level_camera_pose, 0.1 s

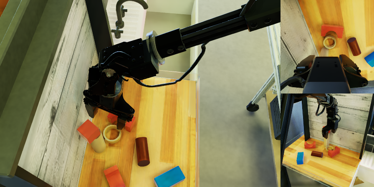R -64 485 223, -12 99 -8, 92 9 -38, 50. Camera 683, 0 87 49, 100 0 0
R484621306488599492592509462050

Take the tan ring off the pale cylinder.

R484625306488599488585503447051
